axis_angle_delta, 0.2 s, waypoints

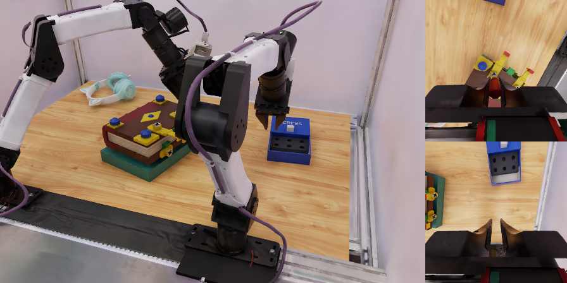R 261 -333 185, 58 -1 -82, 0 -100 1, 20. L 339 -63 195, 13 -53 -84, -96 -28 3, 21. Camera -556 -440 623, 81 26 -52, 30 -95 0

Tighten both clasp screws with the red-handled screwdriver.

right position: 0.0 0.0 0.0; gripper: 2.1
left position: 0.1 0.0 -0.4; rotation: 0.72 0.66 0.23 0.5; gripper: 0.0
